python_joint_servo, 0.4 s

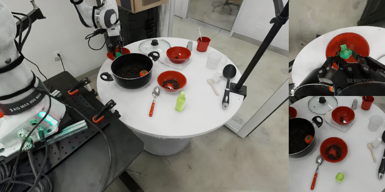R joints 27 56 1 -101 0 155 109, 545 304 52, -2 2 -100, 99 17 -2, 56. Camera 54 -466 614, 45 48 -75, 70 -72 -4
arm.servo_j([0.477, 0.971, 0.023, -1.754, -0.007, 2.708, 1.909])
arm.gripper.move(0.056)

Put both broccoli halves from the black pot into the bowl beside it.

arm.servo_j([0.504, 0.998, -0.005, -1.727, -0.024, 2.720, 1.919])
arm.gripper.move(0.072)
